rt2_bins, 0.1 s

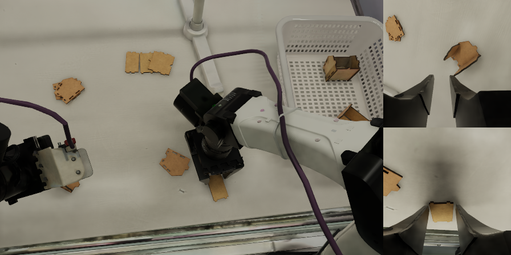R 192 -110 13, 1 0 -100, 28 -96 0, 40. L 189 212 119, 49 -38 -78, -86 -34 -38, 22. Camera 21 5 719, 37 -9 -93, -2 -100 9

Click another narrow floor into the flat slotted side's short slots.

0 128 128 128 128 129 128 153 128 128 128 128 128 128 183
